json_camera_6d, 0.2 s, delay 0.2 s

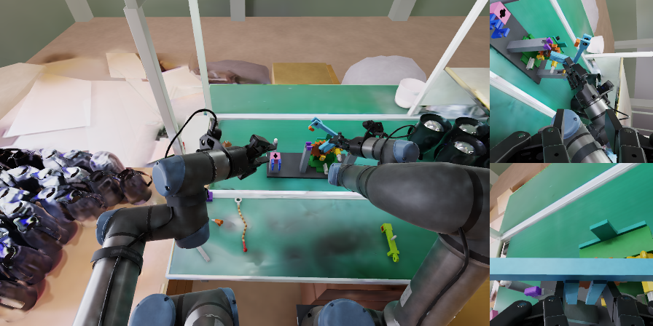R 373 -83 1006, -37 -18 91, 82 39 41, 37. L 66 -27 685, 72 -18 67, 35 -74 -57, 40. Camera 914, -1 -65 -76
{"right": {"position": [0.373, -0.083, 1.006], "rotation": [0.433, -0.901, -0.001, 0.821, 0.394, 0.414], "gripper": 0.037}, "left": {"position": [0.066, -0.027, 0.685], "rotation": [-0.603, -0.646, 0.468, 0.350, -0.741, -0.572], "gripper": 0.040}}

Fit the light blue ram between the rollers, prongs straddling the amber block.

{"right": {"position": [0.379, -0.075, 1.014], "rotation": [0.410, -0.912, -0.013, 0.842, 0.373, 0.390], "gripper": 0.000}, "left": {"position": [0.066, -0.027, 0.685], "rotation": [-0.602, -0.647, 0.468, 0.351, -0.741, -0.573], "gripper": 0.040}}
